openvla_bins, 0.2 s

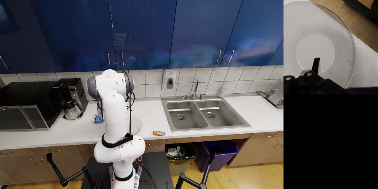R -168 283 1178, 37 82 44, -70 55 -46, 87. Camera 1219, 0 -82 -57

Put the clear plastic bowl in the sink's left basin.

128 138 134 127 128 127 199
